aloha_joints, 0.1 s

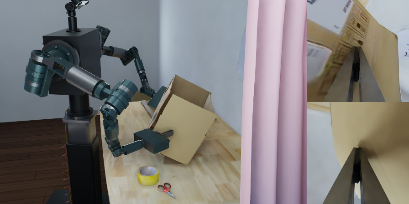R joints -20 69 -46 -98 -63 69 -41, 476 -144 183, 72 69 2, -69 72 -2, 0. L joints 29 34 24 -102 94 40 62, 476 216 184, 72 -69 -9, 58 52 63, 0. Camera 534 -1433 807, -10 93 -34, 99 11 0
[0.507, 0.598, 0.426, -1.778, 1.633, 0.690, 1.076, 0.00, -0.355, 1.200, -0.807, -1.709, -1.093, 1.204, -0.710, 0.00]

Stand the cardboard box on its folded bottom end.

[0.621, 0.668, 0.452, -1.675, 1.733, 0.911, 1.160, 0.00, -0.507, 1.247, -0.832, -1.580, -1.255, 1.352, -0.778, 0.00]
